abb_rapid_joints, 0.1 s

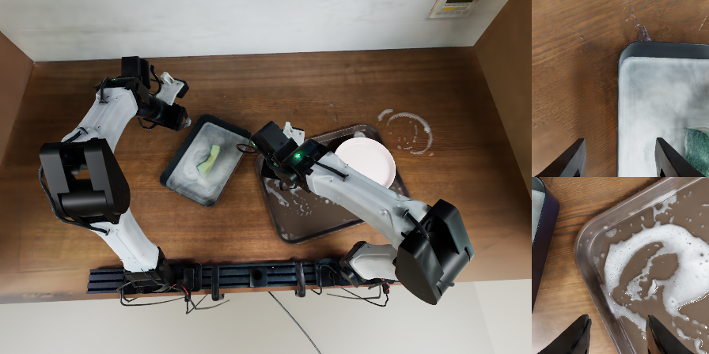R joints 41 80 58 -46 13 54, 262 -66 132, 41 8 -91, -19 -97 -17, 34. L joints 2 109 84 -48 20 25, 426 208 108, 28 -33 -90, -45 -88 18, 43. Camera -44 -24 843, 36 -1 -93, -4 -100 -1
T_ROB_R: MoveAbsJ [41.2,80.5,57.7,-45.7,12.7,53.5], vmax, fine, tool0;
T_ROB_R: g_MoveTo 33.7;
T_ROB_L: MoveAbsJ [1.9,109.3,84.4,-47.6,19.8,25.1], vmax, fine, tool0;
T_ROB_L: g_MoveTo 43.1;

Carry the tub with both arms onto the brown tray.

T_ROB_R: MoveAbsJ [49.7,89.0,63.7,-47.4,19.0,68.1], vmax, fine, tool0;
T_ROB_R: g_MoveTo 34.4;
T_ROB_L: MoveAbsJ [1.9,109.4,84.3,-47.4,20.0,25.2], vmax, fine, tool0;
T_ROB_L: g_MoveTo 42.6;
